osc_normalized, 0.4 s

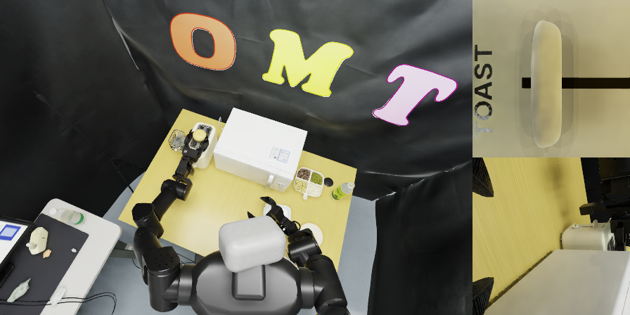R 338 -61 141, 58 64 -50, 74 -67 0, 92. L 705 231 201, 96 -28 -7, 28 96 0, 69. Camera 56 43 1343, 41 -1 -91, 2 -100 2

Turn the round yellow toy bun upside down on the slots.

[0.000, 0.000, 0.000, 0.000, 0.000, 0.000, -1.00, 0.003, -0.005, -0.052, 0.002, -0.004, -0.005, -1.00]
